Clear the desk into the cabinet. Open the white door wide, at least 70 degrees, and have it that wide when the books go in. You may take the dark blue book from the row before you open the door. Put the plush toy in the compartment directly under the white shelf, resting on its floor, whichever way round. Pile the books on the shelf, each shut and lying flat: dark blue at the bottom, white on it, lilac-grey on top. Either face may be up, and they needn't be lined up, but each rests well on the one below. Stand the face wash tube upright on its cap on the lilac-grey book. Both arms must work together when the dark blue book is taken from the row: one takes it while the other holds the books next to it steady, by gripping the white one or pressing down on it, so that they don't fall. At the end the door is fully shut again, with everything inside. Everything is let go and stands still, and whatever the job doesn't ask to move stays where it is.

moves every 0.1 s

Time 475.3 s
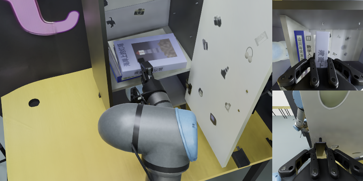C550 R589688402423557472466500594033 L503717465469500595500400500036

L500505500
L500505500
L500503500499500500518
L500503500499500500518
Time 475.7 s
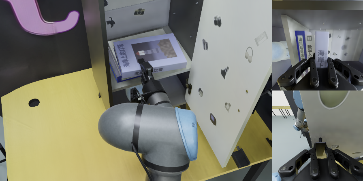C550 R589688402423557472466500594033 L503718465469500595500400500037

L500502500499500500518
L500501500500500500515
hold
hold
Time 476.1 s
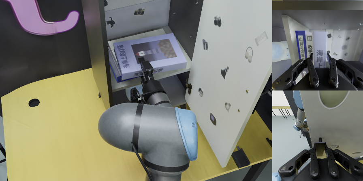C550 R589688402423557472466500594033 L503719465469500595500400500054

L502501495
L505501489499501500500
L507501484499502500500
L507499484
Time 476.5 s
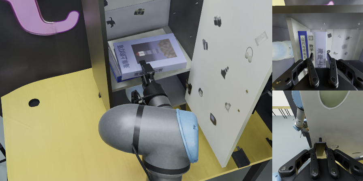C550 R589688402423557472466500594033 L504719462470501595500400501054

L506499486499502500500
L506499486
L506499485499502499500
L507500484499502499500
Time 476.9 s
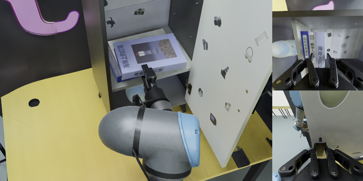C550 R589688402423557472466500594033 L506719456472503596500400503054

L507499484
L507499486499502500500
L504499492493502521500
L501499497487503543500
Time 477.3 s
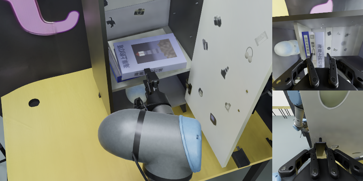C550 R589688402423557472466500594033 L508719452474504597513401508054

L500499500483502559500
L500499500483502559500
L500499500483502559500
L500500500482503559500
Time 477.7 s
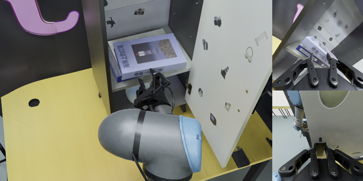C550 R589688402423557472466500594033 L508719452474504597577441523054

L500500500482503559500
L499500500482502559500
L505500503487501537522
L510499506492499515522
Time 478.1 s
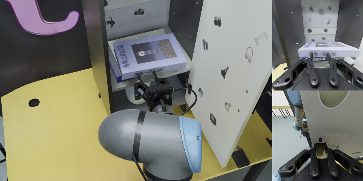C550 R589688402423557472466500594033 L509720453474506596597500526060

L515499508496498498522
L514498508496498499510
L515499508496499499500
L515499508496499499500
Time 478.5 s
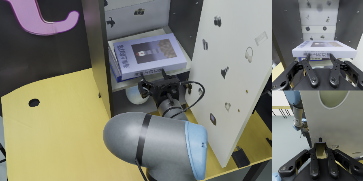C550 R589688402423557472466500594033 L514720455472511595596501528076

L513499507496499498500
L505498509498496499500
L498498511500493499500
L495499513501494500500
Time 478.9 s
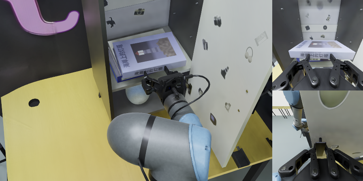C550 R589688402423557472466500594033 L516719459467514593594500533077

L495501513
L495500514
L494500515
L494500514
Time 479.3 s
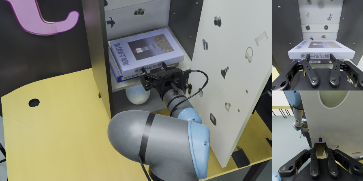C550 R589688402423557472466500594033 L514719464466514593594500534077

L494501514
L494501514
L494501514
L494501514
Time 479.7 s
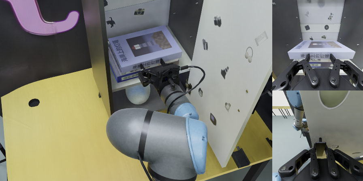C550 R589688402423557472466500594033 L513719468466514593594500534077

L494501514
L495501511
L497501508
L498501505
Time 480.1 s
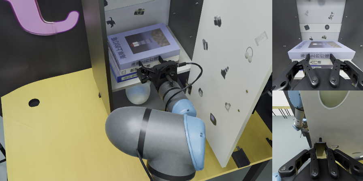C550 R589688402423557472466500594033 L511719472466514593594500534077

L498501504
L500500496
L503500490
L505499484
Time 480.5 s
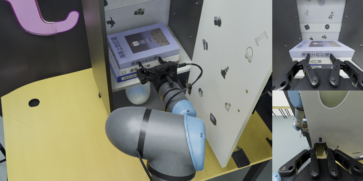C550 R589688402423557472466500594033 L511720470466514593594500534077

L506497484
L505497485
L505497485
L505497484
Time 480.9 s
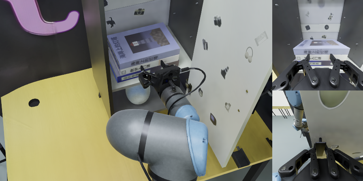C550 R589688402423557472466500594033 L513719465466514593594500534077

L505497483
L505497484
L504497485
L504497485
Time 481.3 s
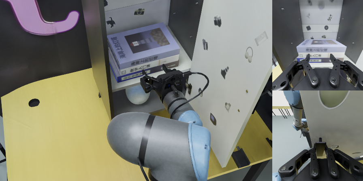C550 R589688402423557472466500594033 L514719459466514593594500534077

L503497485
L503497486
L503497487
L503497488
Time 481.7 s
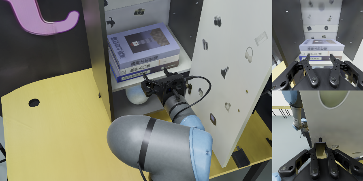C550 R589688402423557472466500594033 L515718454466514593594500534077

L502497489
L501497492
L502494491
L502490490
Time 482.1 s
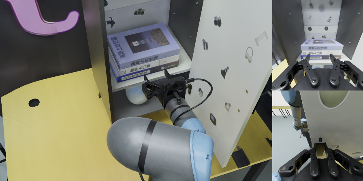C550 R589688402423557472466500594033 L516717451466514593594500534077

L503487488
L502487488
L503488489
L501492493
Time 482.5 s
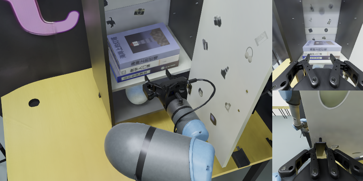C550 R589688402423557472466500594033 L516713447466514593594500534077

L501496497
hold
hold
L503514498498502500500
L512553491494507500500
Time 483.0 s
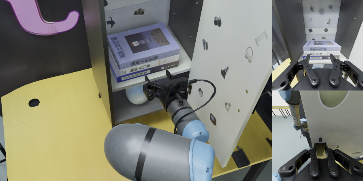C550 R589688402423557472466500594033 L517715446467515593594501533077

L523603476488513499500
L530641454483517498500
L521598463487512499500
L520597448486513498500
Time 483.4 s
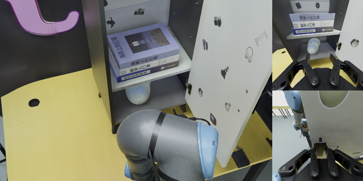C550 R589688402423557472466500594033 L525754433484531594599504516077

L519596431484515497500
L516586437485513497500
L513563438486511497500
L511547443488509497500
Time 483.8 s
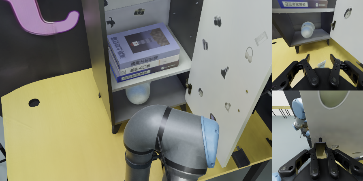C550 R589688402423557472466500594033 L530782410499548588600502500077

L510548439488509497500
L505520473495504498500
L502505493
hold
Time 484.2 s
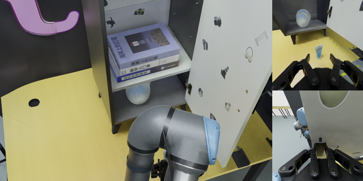C550 R589688402423557472466500594033 L531791399505554584600500494077

hold
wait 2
L500506502500500500494
L500511503500500500494
L500517504500500500494
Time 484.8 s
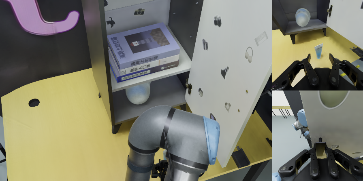C550 R589688402423557472466500594033 L532793400505554584600500494071

L500517504
L499512503
L499512503
L499513504
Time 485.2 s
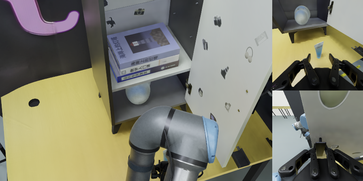C550 R589688402423557472466500594033 L532797401505554584600500494070

L500517505
L500517505
L500512503
L499512504
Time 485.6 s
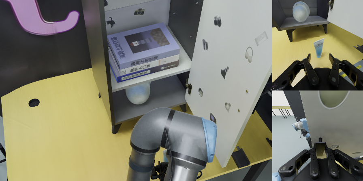C550 R589688402423557472466500594033 L532802403505554584600500494070

L499512505
L499517507
L500516506
L500512504
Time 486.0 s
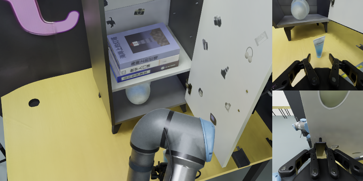C550 R589688402423557472466500594033 L532807405505554584600500494070

L500510505
L499511508
L499514511
L499515510
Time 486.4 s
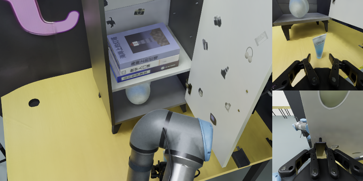C550 R589688402423557472466500594033 L532811408505554584600500494070

L500511507
L500510507
L500510509
L500512512
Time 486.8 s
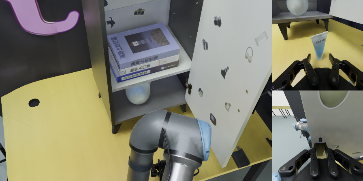C550 R589688402423557472466500594033 L532815411505554584600500494070

L499511511
L499509509
L499507506
L500506505
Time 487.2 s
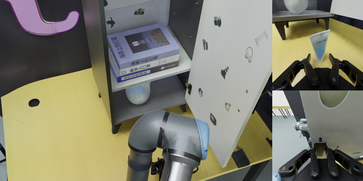C550 R589688402423557472466500594033 L533817414505554584600500494070

L500505503499501501460
L499504503499501501460
L499503501500500500460
L499501501500500500460
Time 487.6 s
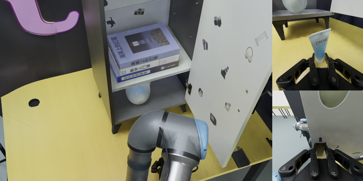C550 R589688402423557472466500594033 L533818415505554584600500494038

L500501500500500500460
L500501499499500500464
L500501499500500500464
L500501499500500500464
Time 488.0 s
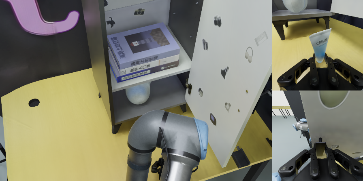C550 R589688402423557472466500594033 L533818415505554584600500494036

hold
hold
L500495500
L500489500
L500484500
